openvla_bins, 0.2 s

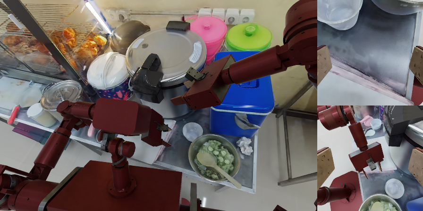R 70 -38 475, -58 18 80, 53 -66 53, 74. L 43 147 759, 66 51 54, -7 77 -64, 74. Base. Head -10 66. Camera 841, -15 -52 -84

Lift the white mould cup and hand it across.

128 128 128 128 128 128 254 153 133 123 163 148 142 255 128 128 128 128 128
